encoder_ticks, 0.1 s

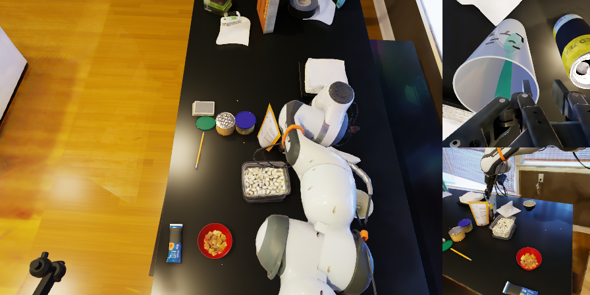R joints -4 58 4 -62 2 136 -35, 849 -4 173, 29 8 -95, -51 86 -9, 29. Camera 183 132 1138, 44 13 -89, 29 -96 0
2004,2703,2094,1342,2076,3600,1652,29

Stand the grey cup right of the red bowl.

2004,2726,2095,1364,2076,3615,1647,29
